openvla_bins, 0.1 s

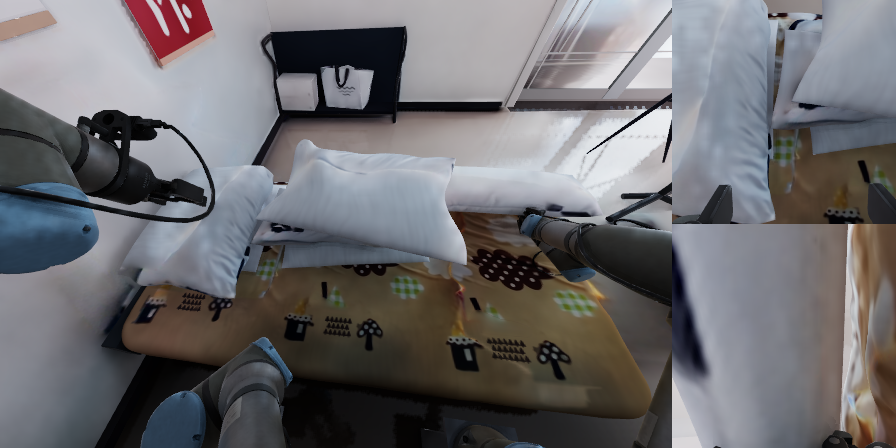R 762 -63 955, -7 -73 68, 6 68 73, 17. L -322 -48 493, 9 17 98, 99 4 -10, 88. Camera 907, -5 -63 -78

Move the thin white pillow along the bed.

129 124 131 126 126 125 0 128 128 128 128 128 128 255
